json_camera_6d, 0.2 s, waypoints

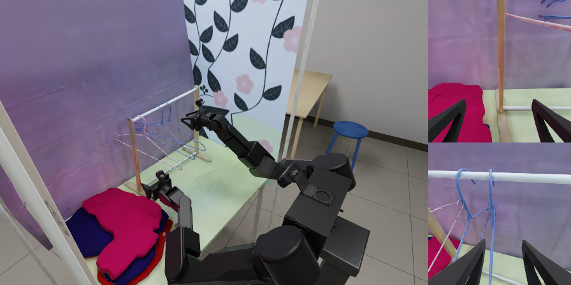R -135 -117 1149, -90 -17 40, 42 -52 74, 45. L -295 176 1120, -76 -37 54, 65 -42 64, 80. Base. Camera 942, 0 -83 -56
{"right": {"position": [-0.135, -0.117, 1.149], "rotation": [-0.086, -0.837, -0.540, 0.424, -0.521, 0.741], "gripper": 0.045}, "left": {"position": [-0.295, 0.176, 1.120], "rotation": [0.008, -0.831, -0.556, 0.649, -0.419, 0.635], "gripper": 0.080}, "base": [0.000, 0.000, 0.000]}

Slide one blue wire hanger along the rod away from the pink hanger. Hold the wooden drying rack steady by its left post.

{"right": {"position": [-0.140, -0.117, 1.152], "rotation": [-0.088, -0.839, -0.537, 0.424, -0.519, 0.742], "gripper": 0.045}, "left": {"position": [-0.305, 0.172, 1.126], "rotation": [-0.005, -0.822, -0.569, 0.660, -0.430, 0.616], "gripper": 0.080}, "base": [0.000, 0.000, 0.000]}
